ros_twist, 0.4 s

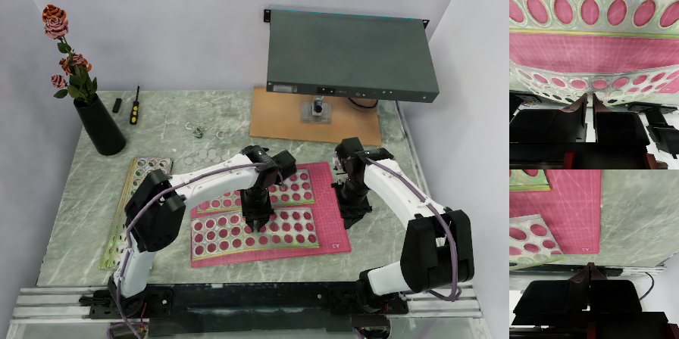R 188 -264 81, -1 -1 -100, 9 -100 1, 0. L 185 -15 73, -2 4 -100, 10 -99 -4, 10. Camera -170 6 949, 52 -2 -85, -2 -100 1

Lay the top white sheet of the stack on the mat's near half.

right_twist: {linear: {x: 0.000, y: 0.000, z: 0.000}, angular: {x: 0.00, y: 0.00, z: 0.00}}
right_gripper: {position: 0.000}
left_twist: {linear: {x: -0.004, y: -0.011, z: -0.028}, angular: {x: 0.00, y: 0.00, z: 0.00}}
left_gripper: {position: 0.000}
